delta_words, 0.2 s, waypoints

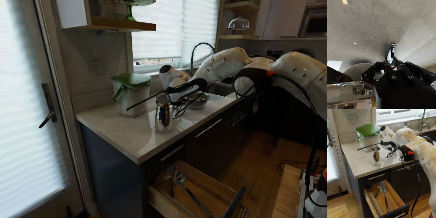R 91 401 1092, 24 80 55, -88 -7 48, 23. Camera 419, 0 37 93, 100 -1 0

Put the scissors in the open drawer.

R left 17 up 31 near 29 tipnear 5 ccw 5 tipleft 1 close 23
